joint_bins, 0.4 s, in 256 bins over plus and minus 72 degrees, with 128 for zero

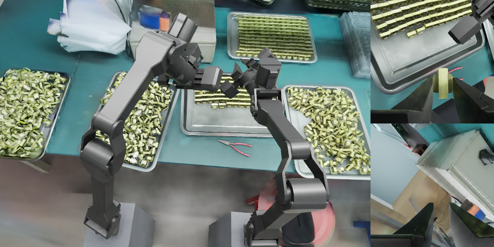R joints 5 100 64 17 -11 137, 518 -150 207, 91 27 -32, -42 68 -60, 14. L joints -25 114 122 -75 22 -15, 379 -22 250, 19 -50 -85, -31 -85 43, 14. Camera -36 -1 853, 44 2 -90, 8 -100 2

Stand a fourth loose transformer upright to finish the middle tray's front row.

111 152 172 62 142 117 43 128 145 130 136 129 171 23
